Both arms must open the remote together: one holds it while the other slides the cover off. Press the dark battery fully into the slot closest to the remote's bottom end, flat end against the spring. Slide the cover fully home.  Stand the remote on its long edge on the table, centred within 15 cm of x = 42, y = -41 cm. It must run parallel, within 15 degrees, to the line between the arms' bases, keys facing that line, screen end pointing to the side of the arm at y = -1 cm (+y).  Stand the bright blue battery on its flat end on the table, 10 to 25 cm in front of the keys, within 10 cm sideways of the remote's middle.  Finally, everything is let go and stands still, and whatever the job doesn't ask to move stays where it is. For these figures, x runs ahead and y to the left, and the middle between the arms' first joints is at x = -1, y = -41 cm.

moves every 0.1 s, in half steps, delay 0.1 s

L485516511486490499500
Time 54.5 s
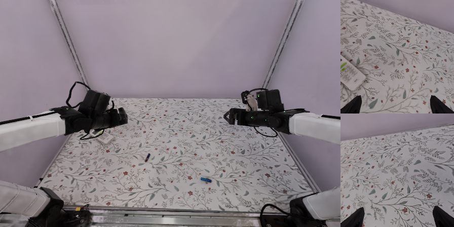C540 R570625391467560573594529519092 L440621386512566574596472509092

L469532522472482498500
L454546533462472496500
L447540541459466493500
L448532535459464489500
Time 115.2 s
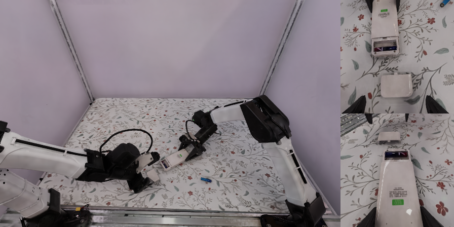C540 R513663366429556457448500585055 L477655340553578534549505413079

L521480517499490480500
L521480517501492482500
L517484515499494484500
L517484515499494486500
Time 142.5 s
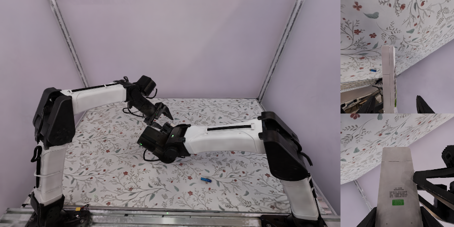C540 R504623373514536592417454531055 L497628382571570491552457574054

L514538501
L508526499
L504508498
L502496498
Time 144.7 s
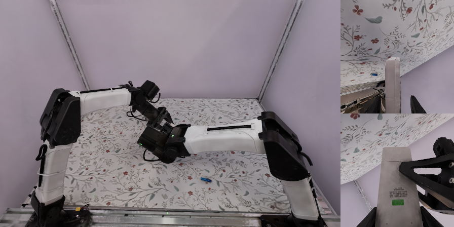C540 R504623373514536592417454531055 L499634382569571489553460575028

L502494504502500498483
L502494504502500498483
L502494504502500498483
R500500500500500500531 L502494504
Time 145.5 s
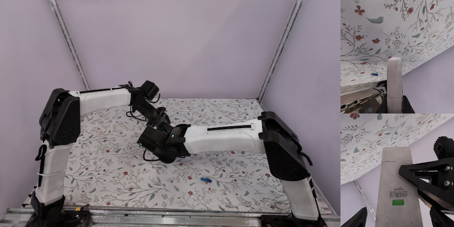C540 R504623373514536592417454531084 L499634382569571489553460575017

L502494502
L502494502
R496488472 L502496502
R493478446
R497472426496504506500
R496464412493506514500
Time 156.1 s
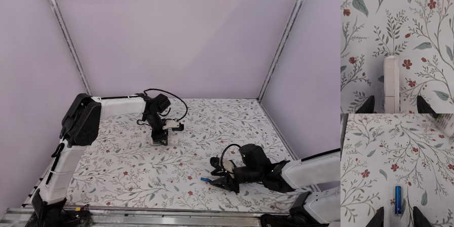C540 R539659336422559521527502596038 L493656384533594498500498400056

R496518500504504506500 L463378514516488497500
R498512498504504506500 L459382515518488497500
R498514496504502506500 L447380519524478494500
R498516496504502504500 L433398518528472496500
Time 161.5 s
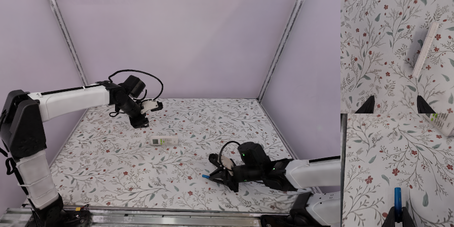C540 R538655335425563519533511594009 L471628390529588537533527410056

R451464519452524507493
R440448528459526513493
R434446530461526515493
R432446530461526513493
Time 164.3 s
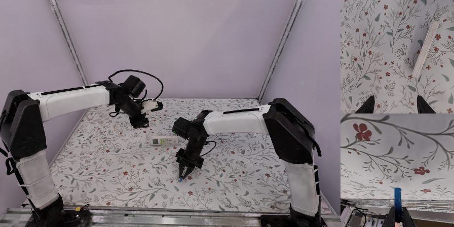C540 R510653334468586461589513455009 L471628390529588537533527410056

R448484503477532491492
R454488505486522501492
R460490507492516506492
R457490511497512512492
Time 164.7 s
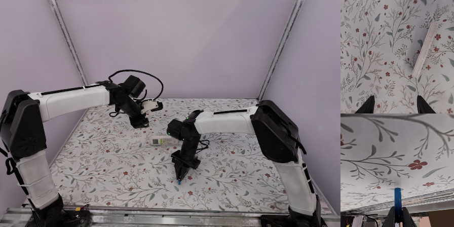C540 R508655332474586456582496444009 L471628390529588537533527410056

R455492513499510514492
R453496513499508516492
R453492515501506518492
R453490515503504518492
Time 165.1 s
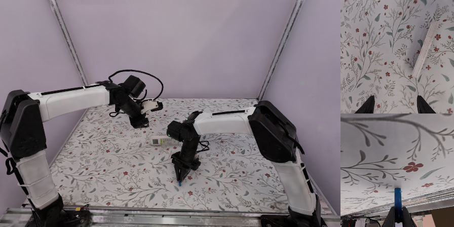C540 R508656332475585454580492441009 L471628390529588537533527410056

R453490517505504518492
R455490519505504518492
R455490519505504518492
R455490519505502520492
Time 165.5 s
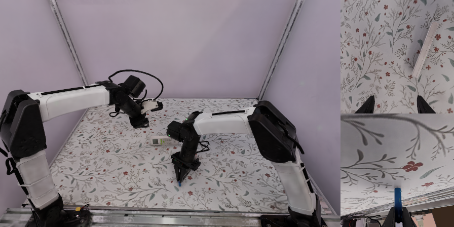C540 R508656332474585454580492440009 L471628390529588537533527410056

R457490519505502518492
R463490516505502516492
R473490512505500512492
R484492507503500508492
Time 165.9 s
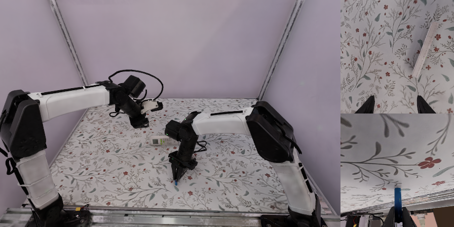C540 R504656333470584455579496439009 L471628390529588537533527410056

R494492502
R498494500
R502496500
R502496500
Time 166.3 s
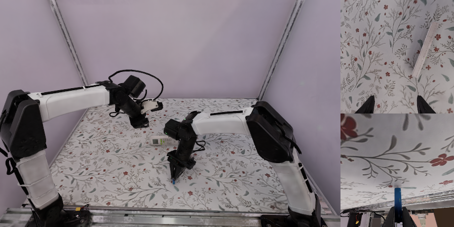C540 R502655334468583455580498439009 L471628390529588537533527410056

R504496500
R504498500
R504498500
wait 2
R502504502
R502508502
R500514502
R502520500
R504524500
R506530500
R508536497
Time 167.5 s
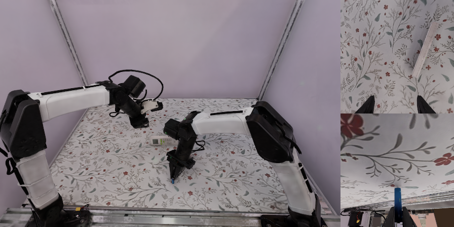C540 R501655334467583456580500439009 L471628390529588537533527410056

R510540495
R512536495
R512534495
R500500500500500500492
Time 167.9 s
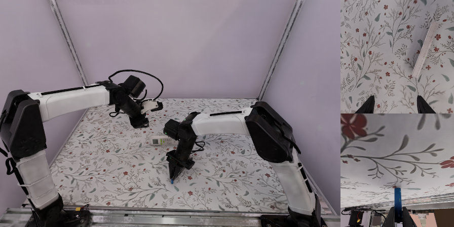C540 R501656334465583456580501439009 L471628390529588537533527410056

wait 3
R500502500500500500540
R500502500500500500540
R500502500500500500534
hold
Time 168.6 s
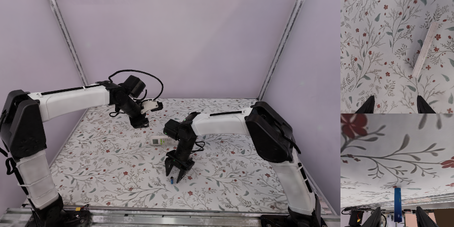C540 R501656334465583456580501439047 L471628390529588537533527410056

hold
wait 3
R502488502
R504476506
R507456510
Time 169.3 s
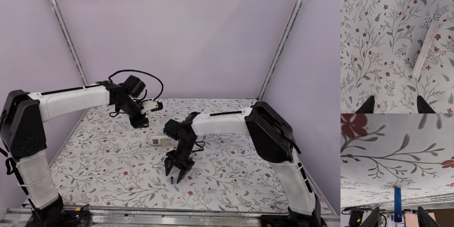C540 R501656334465583456580501439050 L471628390529588537533527410056

R511440513
R517412515
R525386520
R525400518
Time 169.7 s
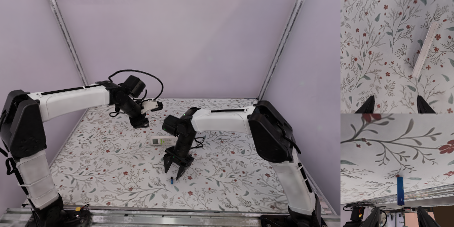C540 R500648336466583456580501440050 L471628390529588537533527410056

R525426508
R526460494
R520476493
R514480495
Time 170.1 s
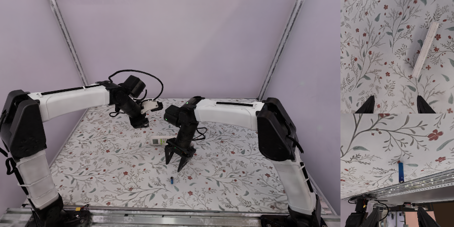C540 R502641338465583456580501440050 L471628390529588537533527410056

R510480497
R508480499
R506482502
R504490502
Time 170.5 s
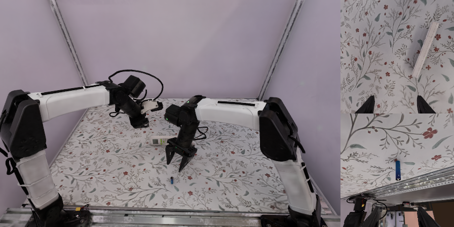C540 R503639337465583456580502440050 L471628390529588537533527410056

hold
R500506502
R500506500
R500506500
R500506500
R500506500
R500506500
R500506500
R500506500
R500506500
R500506500
R500506500
R500506500
R500506500
R500506500
R500506500
R500506500
R500506500
R500504500
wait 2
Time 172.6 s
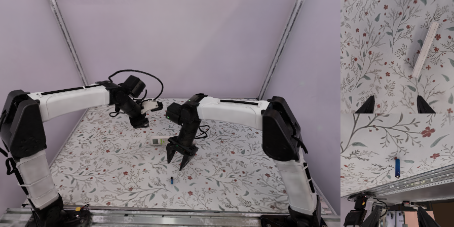C540 R503638337465583456580502440050 L471628390529588537533527410056

hold
hold
hold
hold
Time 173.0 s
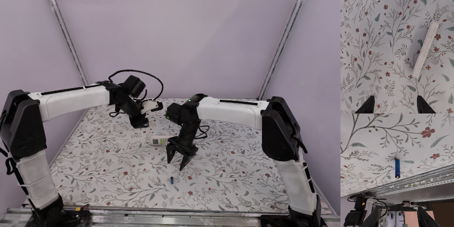C540 R503638337465583456580502440050 L471628390529588537533527410056

hold
hold
hold
hold
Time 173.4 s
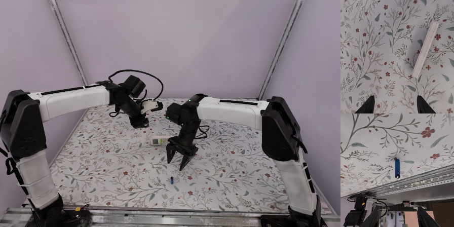C540 R503638337465583456580502440050 L471628390529588537533527410056

done
